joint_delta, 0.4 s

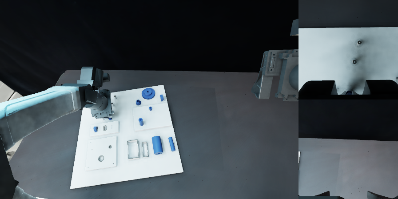R joints 0 73 72 -41 0 0, 342 -253 233, 74 -1 -67, -1 -100 0, 73. L joints -2 102 62 -26 -5 -11, 363 246 28, 41 8 -91, 19 -98 0, 11. Camera 90 9 561, 56 12 -82, 7 -99 -9

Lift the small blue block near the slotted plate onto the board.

L522436537430519542489
